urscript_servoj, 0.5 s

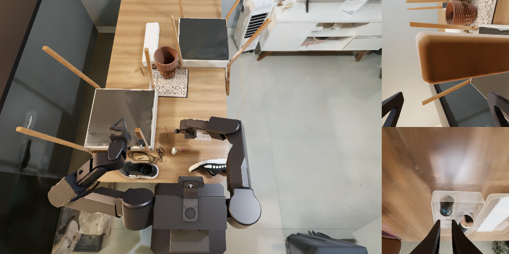R joints -75 2 118 -65 -77 16 80, 434 -29 44, -3 -38 -92, 100 -7 0, 13. L joints 33 -72 0 140 41 -41 -76, 342 299 450, 94 0 -34, -34 0 -94, 99. Camera 50 6 1293, 33 -1 -94, 1 -100 1
servoj([-1.3104, 0.0401, 2.0559, -1.1368, -1.3454, 0.2761, 1.3881]) # right
rq_move(222) # right
servoj([0.5842, -1.2482, -0.0034, 2.4452, 0.7126, -0.7149, -1.3208]) # left
rq_move(2) # left

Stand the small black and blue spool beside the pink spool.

servoj([-1.2986, 0.0401, 2.0698, -1.1276, -1.3390, 0.2674, 1.3678]) # right
